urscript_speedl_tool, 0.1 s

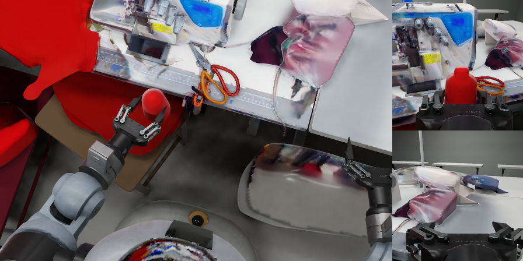R 409 1056 190, 3 26 97, 100 -1 -3, 103. L -100 1066 277, 47 42 78, 86 0 -52, 59. Camera 1173, 0 98 19, 100 0 0

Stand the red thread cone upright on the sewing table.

speedl(in_tool([0.000, 0.000, 0.000, 0.00, 0.00, 0.00]), a=5) # right
rq_move(0) # right
speedl(in_tool([0.042, 0.008, 0.106, 0.00, 0.00, 0.00]), a=5) # left
rq_move(210) # left
